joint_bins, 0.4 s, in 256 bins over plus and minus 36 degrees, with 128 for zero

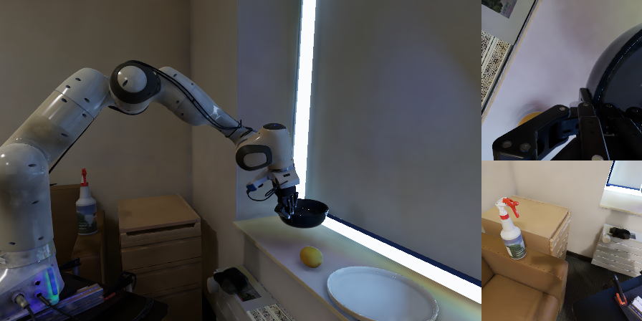R joints -28 41 -18 -91 35 143 35, 568 -510 168, 33 -8 -94, 92 -21 34, 7. Camera -398 -782 516, 89 43 -14, 43 -90 0

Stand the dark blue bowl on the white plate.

127 127 129 127 126 129 129 0
